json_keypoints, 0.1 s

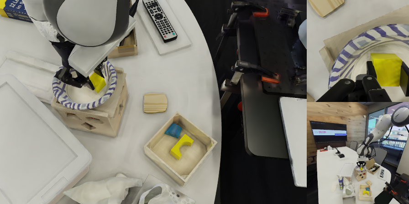R 552 150 173, -12 5 -99, 51 86 -2, 30. Camera 392 456 680, 4 -45 -89, -100 -8 0
{"arm": {"points": [567.4, 145.0, 292.4, 539.7, 129.0, 174.1, 565.3, 172.0, 172.9]}}

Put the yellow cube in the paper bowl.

{"arm": {"points": [571.7, 146.2, 278.1, 549.9, 141.2, 159.3, 564.8, 167.3, 159.2]}}
